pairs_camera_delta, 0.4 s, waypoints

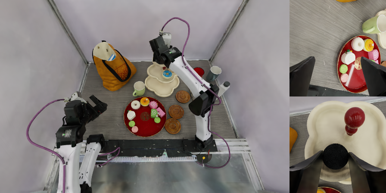R 108 -244 784, 17 -47 87, 98 14 -12, 45. L -259 68 702, 0 -40 92, 79 -56 -24, 86. Camera 854, -2 -50 -87

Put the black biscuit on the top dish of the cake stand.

R: position x=-1 y=-1 z=+11 rotation rx=+1.2 ry=-0.7 rz=-0.5 grip=-16 | L: position x=+0 y=+0 z=+0 rotation rx=+0.1 ry=+0.0 rz=+0.1
